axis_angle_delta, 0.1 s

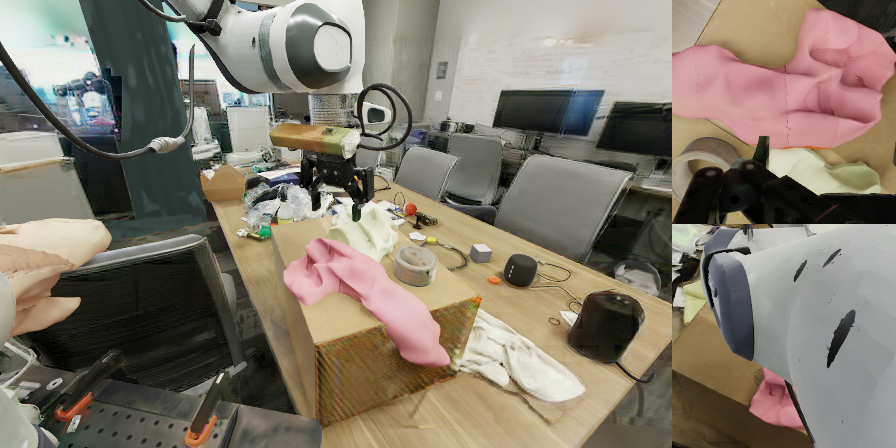R 450 -234 409, 0 0 -100, 34 94 0, 89. Camera -33 -338 643, 87 19 -45, 21 -98 1

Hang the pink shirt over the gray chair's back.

position: 0.7 -0.7 -0.3; rotation: -0.28 0.35 0.89 1.5; gripper: 9.0
